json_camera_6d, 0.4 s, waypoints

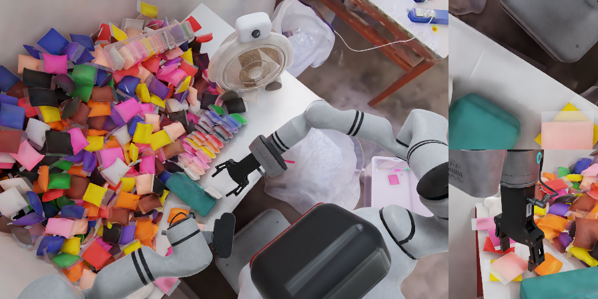R -1 96 761, -70 57 44, -59 -80 10, 64. L -104 237 775, -12 24 96, -13 96 -25, 63. Camera 849, 0 -26 -97
{"right": {"position": [-0.001, 0.096, 0.761], "rotation": [-0.410, 0.186, -0.893, -0.588, -0.803, 0.102], "gripper": 0.064}, "left": {"position": [-0.104, 0.237, 0.775], "rotation": [0.984, 0.157, 0.085, -0.131, 0.959, -0.251], "gripper": 0.063}}

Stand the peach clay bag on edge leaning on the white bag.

{"right": {"position": [0.030, 0.072, 0.737], "rotation": [-0.152, -0.154, -0.976, -0.333, -0.922, 0.198], "gripper": 0.064}, "left": {"position": [-0.103, 0.242, 0.789], "rotation": [0.984, 0.158, 0.082, -0.133, 0.959, -0.251], "gripper": 0.064}}
